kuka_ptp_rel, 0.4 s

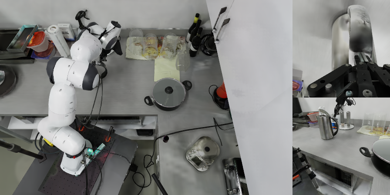R joints -11 30 18 -98 16 112 -129, 590 133 220, -27 37 -89, -80 -60 0, 0. Camera -99 -479 1332, 43 16 -89, 35 -94 0

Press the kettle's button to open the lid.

PTP_REL {A1 -0.18, A2 -0.05, A3 0.18, A4 -0.07, A5 -0.09, A6 0.00, A7 0.06}
